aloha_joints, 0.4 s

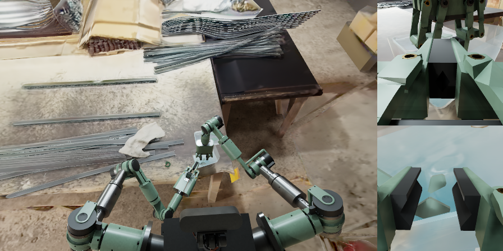R joints 155 -102 -103 -51 17 110 40, 480 -55 24, -1 0 -100, -5 -100 0, 27. L joints 24 92 49 -99 27 104 -139, 415 -3 79, 85 -51 -12, -51 -86 1, 0. Camera -117 48 1321, 55 -1 -84, -6 -100 -2
[0.422, 1.613, 0.851, -1.731, 0.469, 1.821, -2.417, 0.00, 2.702, -1.779, -1.792, -0.890, 0.296, 1.926, 0.699, 0.36]

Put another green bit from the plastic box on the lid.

[0.422, 1.613, 0.851, -1.732, 0.469, 1.821, -2.417, 0.00, 2.695, -1.780, -1.794, -0.881, 0.294, 1.909, 0.697, 0.28]
